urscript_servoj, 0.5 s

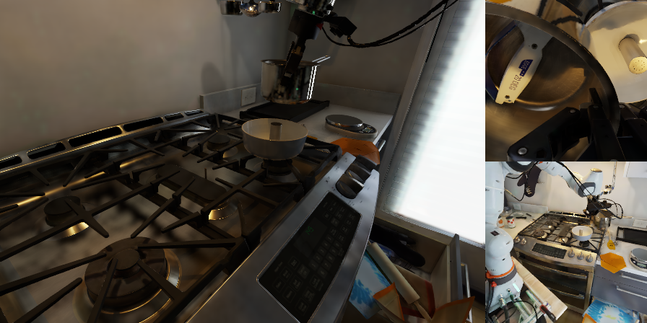R joints 8 21 -17 -104 23 135 -73, 687 -61 226, 23 13 -97, -75 65 -9, 8. Camera 163 409 333, 74 -49 -45, -53 -85 4
servoj([0.1402, 0.3624, -0.2993, -1.8231, 0.4058, 2.3602, -1.2684])
rq_move(233)

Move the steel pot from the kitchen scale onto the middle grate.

servoj([0.3161, 0.2362, -0.2057, -1.9841, 0.3075, 2.4485, -1.0927])
rq_move(255)
